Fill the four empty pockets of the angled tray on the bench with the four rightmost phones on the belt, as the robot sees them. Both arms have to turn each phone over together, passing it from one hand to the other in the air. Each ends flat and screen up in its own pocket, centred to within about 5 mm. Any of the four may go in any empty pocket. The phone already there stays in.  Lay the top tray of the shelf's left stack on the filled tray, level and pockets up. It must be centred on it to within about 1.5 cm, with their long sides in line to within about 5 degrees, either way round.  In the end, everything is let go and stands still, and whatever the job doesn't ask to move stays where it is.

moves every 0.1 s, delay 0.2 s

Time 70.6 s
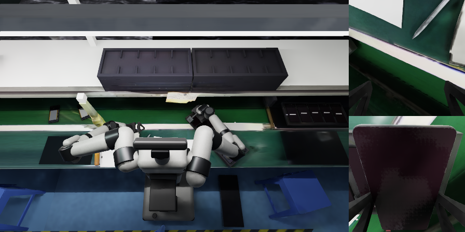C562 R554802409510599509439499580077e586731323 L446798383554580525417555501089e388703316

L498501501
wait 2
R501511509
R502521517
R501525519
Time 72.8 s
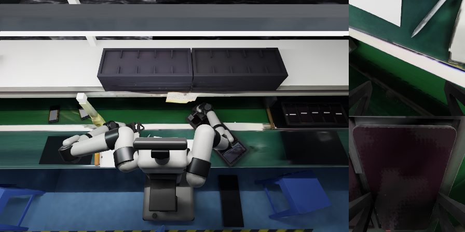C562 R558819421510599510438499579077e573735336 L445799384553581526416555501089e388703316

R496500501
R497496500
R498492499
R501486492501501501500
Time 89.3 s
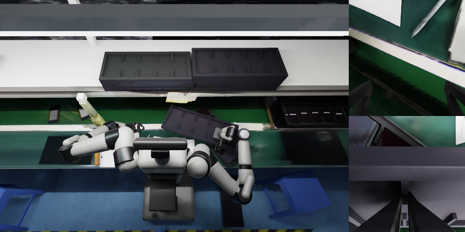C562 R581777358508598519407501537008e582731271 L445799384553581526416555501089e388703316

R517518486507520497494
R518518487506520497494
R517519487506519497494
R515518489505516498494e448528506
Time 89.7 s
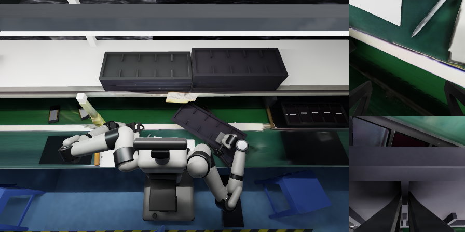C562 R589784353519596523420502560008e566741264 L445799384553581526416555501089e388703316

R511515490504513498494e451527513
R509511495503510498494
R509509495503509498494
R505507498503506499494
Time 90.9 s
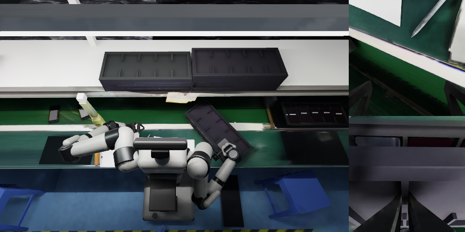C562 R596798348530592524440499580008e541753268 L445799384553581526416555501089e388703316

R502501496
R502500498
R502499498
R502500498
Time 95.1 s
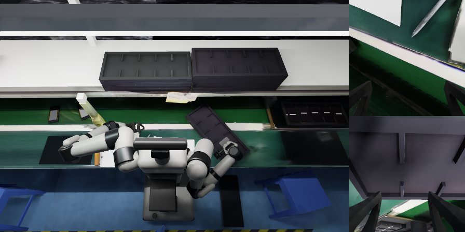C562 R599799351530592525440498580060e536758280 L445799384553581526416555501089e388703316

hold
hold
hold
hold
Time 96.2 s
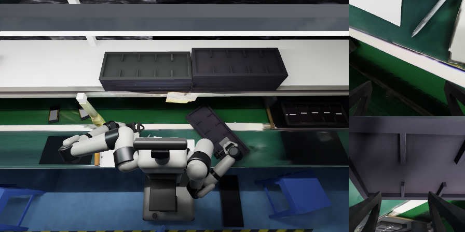C562 R600799351530592525441498580060e535758280 L445799384553581526416555501089e388703316

done
